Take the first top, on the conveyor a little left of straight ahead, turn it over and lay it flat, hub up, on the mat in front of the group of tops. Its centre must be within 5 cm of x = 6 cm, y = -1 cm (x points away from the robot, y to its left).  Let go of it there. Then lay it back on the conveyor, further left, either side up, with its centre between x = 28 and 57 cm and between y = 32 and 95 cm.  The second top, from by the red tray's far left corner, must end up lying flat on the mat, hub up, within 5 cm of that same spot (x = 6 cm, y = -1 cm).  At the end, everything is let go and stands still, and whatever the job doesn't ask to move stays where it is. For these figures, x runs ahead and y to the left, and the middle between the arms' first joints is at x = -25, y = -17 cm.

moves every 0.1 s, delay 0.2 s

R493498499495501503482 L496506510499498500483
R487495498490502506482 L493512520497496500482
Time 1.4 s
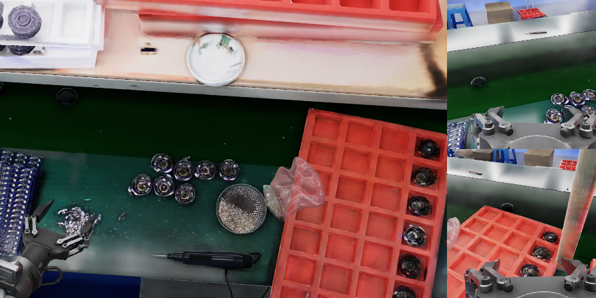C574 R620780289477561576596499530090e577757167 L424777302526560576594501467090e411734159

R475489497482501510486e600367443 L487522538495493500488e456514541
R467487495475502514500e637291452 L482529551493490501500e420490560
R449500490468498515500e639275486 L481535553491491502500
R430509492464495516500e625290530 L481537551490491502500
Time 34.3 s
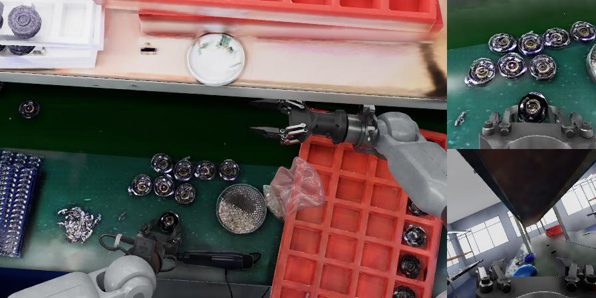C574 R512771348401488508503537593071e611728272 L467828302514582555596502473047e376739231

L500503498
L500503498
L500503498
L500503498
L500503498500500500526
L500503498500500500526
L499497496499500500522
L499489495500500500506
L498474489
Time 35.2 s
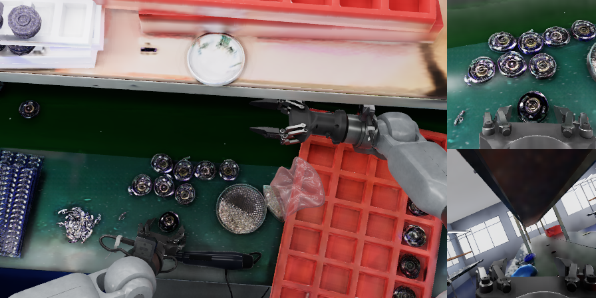C574 R512771348401488508503537593071e611728272 L467829302514582555596502473066e376739231

L497464483
L498460480
L498461479
L499472484
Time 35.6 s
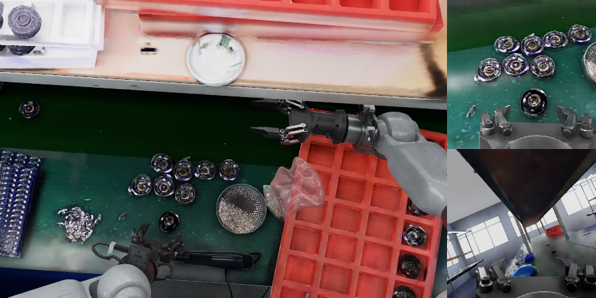C574 R512771348401488508503537593071e611728272 L464819296513582555596503473071e372732230

L501483491
L500493496
L500497499
hold
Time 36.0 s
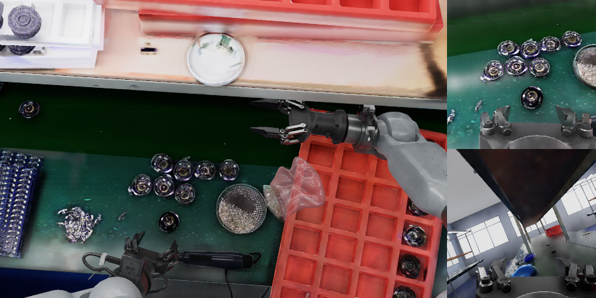C574 R512771348401488508503537593071e611728272 L464810291514582555596502473071e369726228

hold
hold
hold
hold
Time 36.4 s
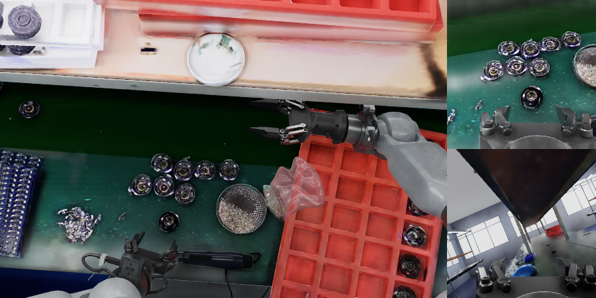C574 R512771348401488508503537593071e611728272 L464810291514582555596502473071e368725228

hold
hold
hold
hold
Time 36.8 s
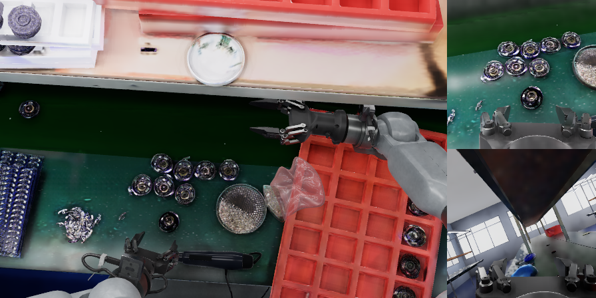C574 R512771348401488508503537593071e611728272 L464809291514582555596502473071e368725228

hold
hold
hold
hold
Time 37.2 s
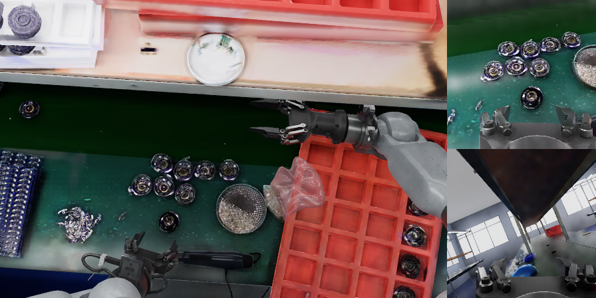C574 R512771348401488508503537593071e611728272 L464809291514582555596502473071e368725228

done
